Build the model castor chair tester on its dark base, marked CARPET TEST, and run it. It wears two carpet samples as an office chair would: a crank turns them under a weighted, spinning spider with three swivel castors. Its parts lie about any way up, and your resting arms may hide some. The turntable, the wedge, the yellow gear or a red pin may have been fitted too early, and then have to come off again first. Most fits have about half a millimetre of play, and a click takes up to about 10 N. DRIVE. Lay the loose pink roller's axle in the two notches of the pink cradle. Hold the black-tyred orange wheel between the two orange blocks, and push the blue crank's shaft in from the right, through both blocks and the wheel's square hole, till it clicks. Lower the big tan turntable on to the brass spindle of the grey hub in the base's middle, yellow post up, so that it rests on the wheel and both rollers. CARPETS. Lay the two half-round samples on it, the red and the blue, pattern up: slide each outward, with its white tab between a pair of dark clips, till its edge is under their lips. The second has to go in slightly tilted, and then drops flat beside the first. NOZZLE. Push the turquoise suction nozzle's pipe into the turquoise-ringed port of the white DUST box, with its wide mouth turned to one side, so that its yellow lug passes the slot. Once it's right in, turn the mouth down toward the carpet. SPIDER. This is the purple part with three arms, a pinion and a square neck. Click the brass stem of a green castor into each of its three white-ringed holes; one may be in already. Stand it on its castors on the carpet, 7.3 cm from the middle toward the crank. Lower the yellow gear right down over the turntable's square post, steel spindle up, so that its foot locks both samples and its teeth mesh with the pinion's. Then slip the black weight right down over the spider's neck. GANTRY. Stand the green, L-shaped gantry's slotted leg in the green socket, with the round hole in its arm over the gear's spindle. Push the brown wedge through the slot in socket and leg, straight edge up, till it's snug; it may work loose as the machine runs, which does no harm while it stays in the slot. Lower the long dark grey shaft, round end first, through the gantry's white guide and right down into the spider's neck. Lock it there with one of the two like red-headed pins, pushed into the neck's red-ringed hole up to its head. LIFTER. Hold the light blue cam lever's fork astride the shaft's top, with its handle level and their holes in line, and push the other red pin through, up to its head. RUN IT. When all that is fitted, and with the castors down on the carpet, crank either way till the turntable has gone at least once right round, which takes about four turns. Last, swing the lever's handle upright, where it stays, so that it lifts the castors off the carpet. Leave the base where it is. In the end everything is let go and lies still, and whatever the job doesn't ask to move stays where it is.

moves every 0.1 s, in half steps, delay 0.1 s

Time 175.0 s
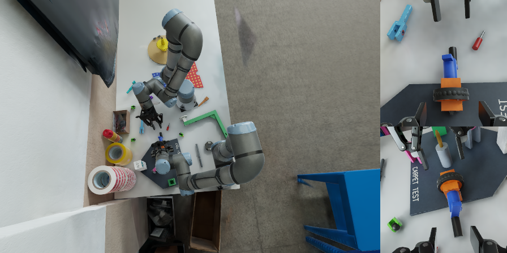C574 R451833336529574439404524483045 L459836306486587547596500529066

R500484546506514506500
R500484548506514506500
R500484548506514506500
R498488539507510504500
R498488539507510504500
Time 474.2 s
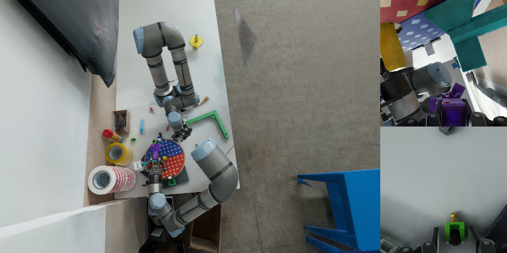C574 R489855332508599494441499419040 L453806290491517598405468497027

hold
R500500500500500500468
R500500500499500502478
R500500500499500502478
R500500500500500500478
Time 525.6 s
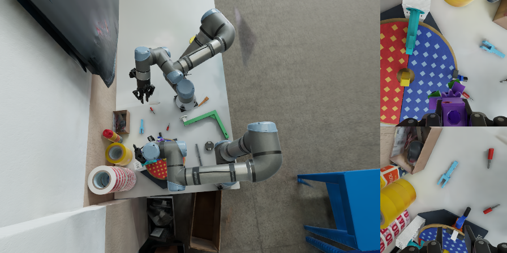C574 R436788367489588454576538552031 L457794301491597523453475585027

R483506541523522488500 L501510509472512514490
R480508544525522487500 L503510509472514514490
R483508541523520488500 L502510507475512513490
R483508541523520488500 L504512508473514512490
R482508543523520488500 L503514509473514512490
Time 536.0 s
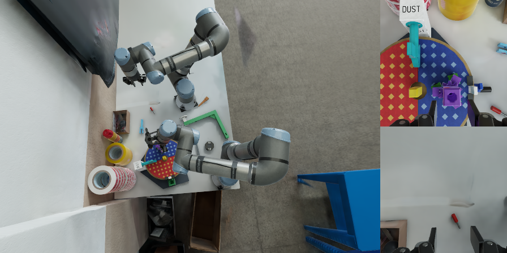C574 R423793398501600502599499516045 L461801305476597494470499595041

R484502543502520501500
R484502545502520501500
R485502548502520501500
R485502548502520501500
R486502546502520501500
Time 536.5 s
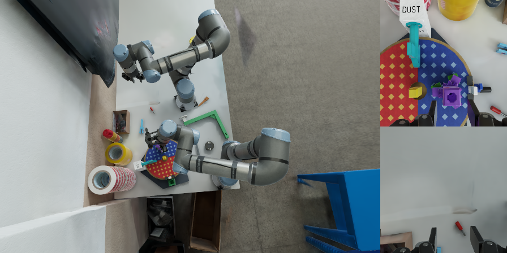C574 R421793404501600503600498506045 L461801305476597494470499595041

R488502546502520501500
R488502546502518501500
R489504547502518501500
R491504550504518501500
R491504550504518501500
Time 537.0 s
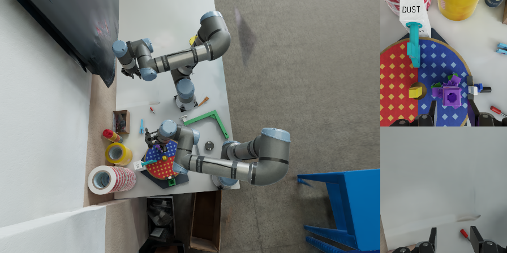C574 R420794410502600504600498497045 L461801305475597494470499595041

R491504550504520501500
R491502550502520501500
R492502539502516501500
R494502540502516501500
R496502541502516501500
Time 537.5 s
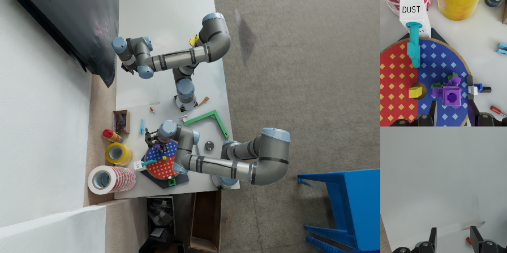C574 R418795418502600505599498487045 L461801305475597494470499595041

R496502545502516501500
R498502547502516501500
R499504550502518501500
R499504550502518501500
R499504550502518501500
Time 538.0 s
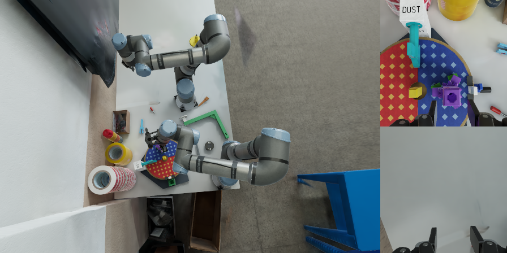C574 R418796425503600506598498479045 L461801305475597494470499595041

R499502544502516501500
R499502544502516501500
R501502544502516501500
R502504547503516499500
R504504547503516499500
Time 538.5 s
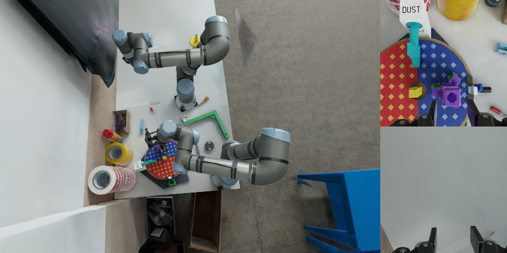C574 R418796431504600507595499470045 L461801305475597494470499595041

R505504550503516499500
R505504550502518501500
R505504550502518501500
R504504547502516501500
R506504546502516501500
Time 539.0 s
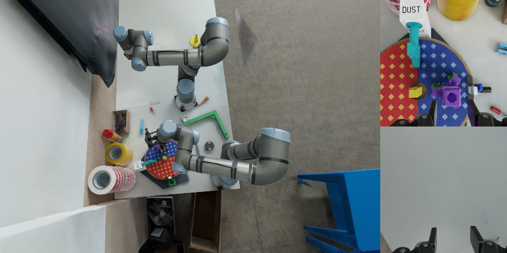C574 R419797438505600507593498463045 L461801305475597494470499595041

R508504547502516501500
R510504547503516499500
R510504547503516499500
R512504548503516499500
R512504550502518501500
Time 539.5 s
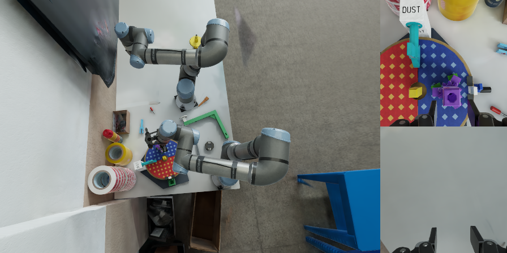C574 R421798445506600508589498455045 L461801305475597494470499595041

R512504550502518501500
R510504547502516501500
R513504546502516501500
R515504545503516499500
R517504545503516499500
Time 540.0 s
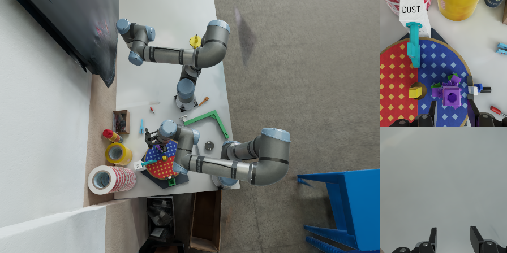C574 R423799452507599508585498447045 L461801305475597494470499595041

R517504545503516499500
R517504547503516499500
R517504547502516501500
R519504548502516501500
R517504545502516501500
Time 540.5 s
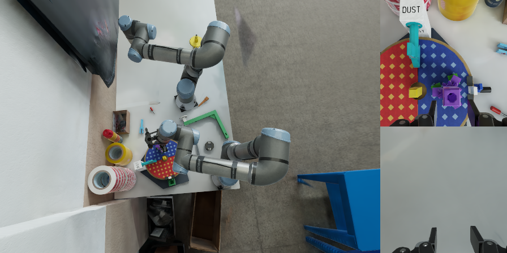C574 R425800458509599509581498441045 L461801305475597494470499595041

R518504543503514499500 L504496493501496498500
R520506544503514499500 L507492483501492498500
R522506543503514499500 L512488474501488498500
R522506543503516499500 L512484468503486499500
R524506543502516501500 L513482464503484499500
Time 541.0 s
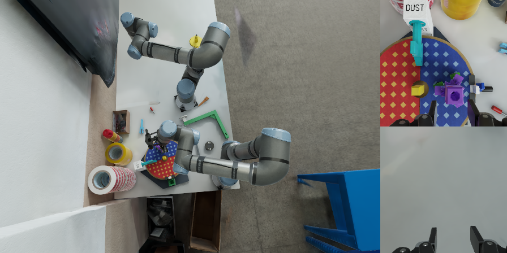C574 R429801465510599509576498435045 L462800303476597493468499595041

R524506545502516501500 L514482462503484499500
R524504545502516501500 L516482463503484497500
R522504543503514499500 L515484465503484497500
R523504541503514499500 L515484465503484497500
R525504539503514499500 L515484465503484499500
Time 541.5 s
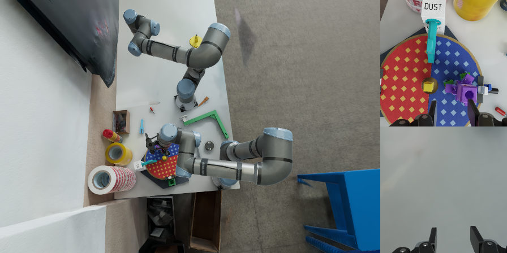C574 R432802471511599509571499429045 L464798299478597493461498592041

R527506540503516499500 L513484464503484499500
R527506540503516499500 L514484462503484499500
R529506541500516500500 L516486463503484499500
R529506541500516500500 L516486463503484497500
R529506541500514500500 L516486463503484497500
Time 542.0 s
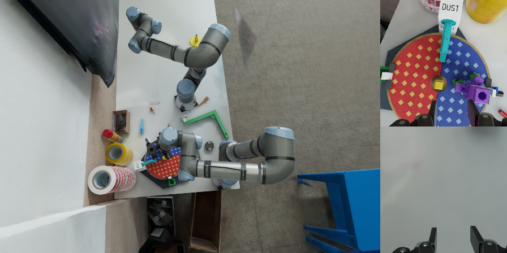C574 R436803477513599509565498424045 L466796293480598492453497588041

R528504538503514499500 L515488465503484497500
R528504538503514499500 L515488465503484499500
R530504537503514499500 L513486464503484499500
R530506537503514499500 L516486463503484499500
R532506537503514499500 L516488463503484499500
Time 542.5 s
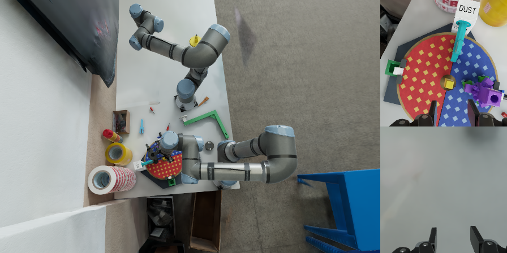C574 R441805483514599508559498419045 L469794288482598492446497584041

R532506537503514499500 L516488463503484497500
R534506538503514499500 L516488463503484497500
R534506538500514500500 L516490463503484497500
R531506535500514500500 L515488465503484499500
R533506534500514500500 L513488464503484499500
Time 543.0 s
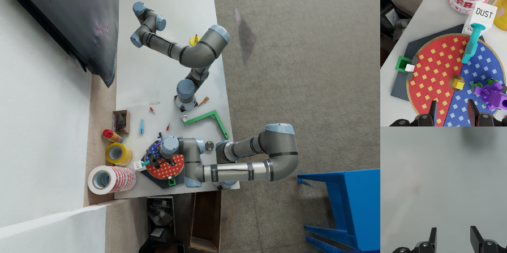C574 R446806488515598508553499415045 L471793282484598492439496579041

R533506534500514500500 L515490465503484499500
R534506532503514499500 L515490465503484499500
R536506532503514499500 L516490463503484499500
R536506532503514499500 L516492463503484497500
R538506533503514499500 L516492463503484497500
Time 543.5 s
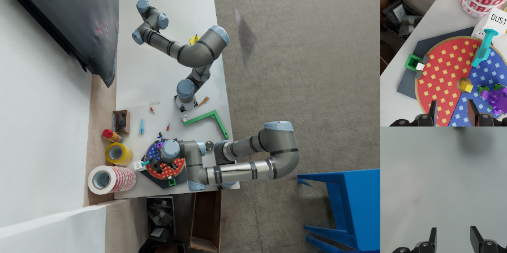C574 R451807493517598507547499412045 L473791277485599492433496574041

R538506533501514498500 L516492463503484497500
R536506532501514498500 L515492465503484499500
R537506530501514498500 L513492464503484499500
R537506528503514499500 L513492464503484499500
R539506529503514499500 L515494465503484499500
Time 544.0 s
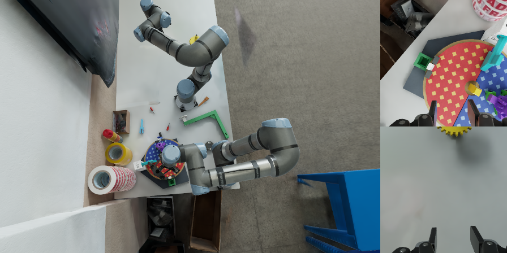C574 R457808497518598506540498408045 L476790272487599492427496569041

R539506529503514499500 L516494463503484499500
R541506530502514501500 L516494463503484497500
R542506528500514500500 L516494463503484497500
R542506528500514500500 L516494463503482497500
R538506527501512498500 L515494465503484499500
